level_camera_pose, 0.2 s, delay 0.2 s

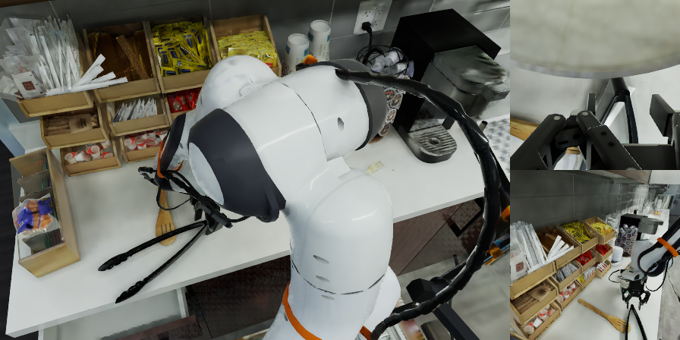R -138 872 475, -22 96 -20, 62 -2 -79, 56. Camera 904, 0 79 61, 100 -1 0
R466718369478596480562498421056

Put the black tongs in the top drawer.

R464718369476595482561500421056
